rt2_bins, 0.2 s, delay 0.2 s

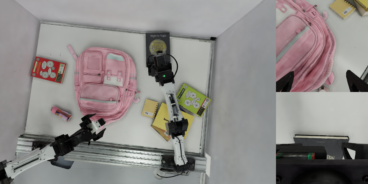R 560 -221 62, 34 3 -94, -15 99 -2, 87. L 209 87 140, 44 -44 -78, -77 -63 -8, 96. Camera 357 -126 1174, 4 1 -100, 10 -99 -1

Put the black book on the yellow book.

0 128 128 124 129 128 128 21 128 128 128 128 128 128 0
